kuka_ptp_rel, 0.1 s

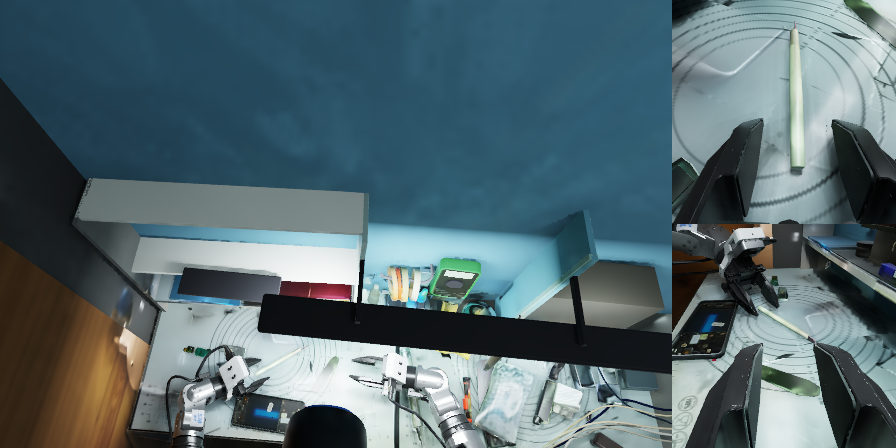R joints -22 -44 30 6 41 -14 60, 231 -39 96, 9 99 -13, 100 -9 -1, 29. L joints 6 43 10 1 -17 2 -59, 224 178 14, 48 -73 -49, -83 -56 2, 41. Camera 30 1 1137, 47 3 -88, 8 -100 1

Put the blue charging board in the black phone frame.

R: GRIP(29.8)
L: PTP_REL {A1 -0.32, A2 3.24, A3 1.97, A4 -0.63, A5 -1.60, A6 1.97, A7 -1.90}
L: GRIP(42.0)
